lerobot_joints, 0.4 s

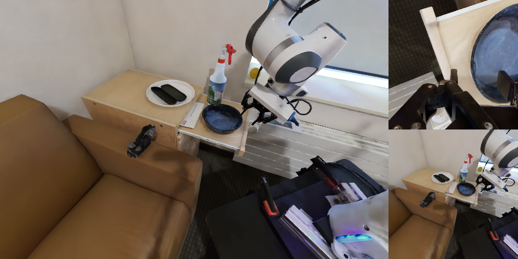R joints -17 17 28 -147 93 181 -28, 433 24 87, 28 16 -95, 81 48 33, 55. Camera 66 415 488, 65 -28 -71, -34 -94 6
{"j1.pos": -17.2, "j2.pos": 17.4, "j3.pos": 28.0, "j4.pos": -147.1, "j5.pos": 93.1, "j6.pos": 181.4, "j7.pos": -27.6, "grip.pos": 61}

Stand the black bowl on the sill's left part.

{"j1.pos": -14.0, "j2.pos": 22.2, "j3.pos": 24.6, "j4.pos": -141.6, "j5.pos": 106.8, "j6.pos": 182.0, "j7.pos": -42.1, "grip.pos": 62}
